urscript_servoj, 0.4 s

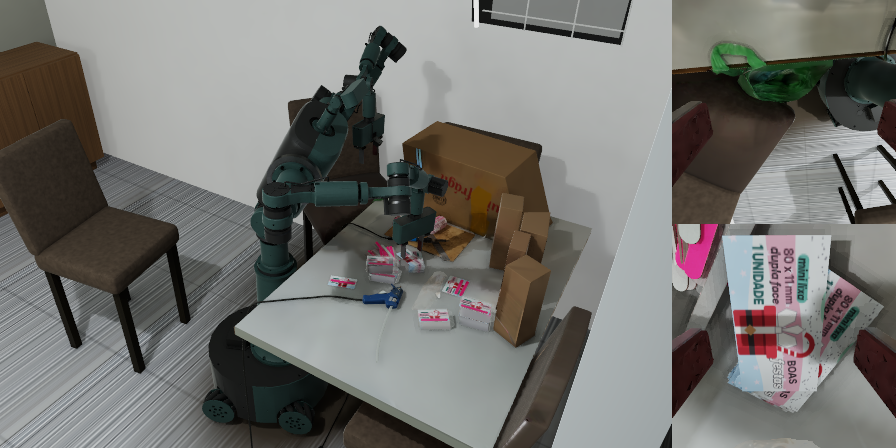R joints 27 105 140 60 -68 55 -65, 547 -28 49, -1 1 -100, 72 69 0, 64. L joints -85 50 10 -149 -136 70 -70, 349 308 219, 2 -2 -100, -45 -89 1, 78. Base. Head -8 63. Camera 578 -1673 1271, -14 81 -56, 98 18 0
servoj([0.4775, 1.8278, 2.4448, 1.0523, -1.1846, 0.9628, -1.1410]) # right
rq_move(65) # right
servoj([-1.4753, 0.8705, 0.1774, -2.6014, -2.3649, 1.2257, -1.2235]) # left
rq_move(25) # left
set_base([0.000, 0.000, 0.0000])
set_head([-0.1394, 1.0985])

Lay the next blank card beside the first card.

servoj([0.4544, 1.8411, 2.4133, 1.0500, -1.2003, 0.9363, -1.1104]) # right
rq_move(61) # right
rq_move(24) # left
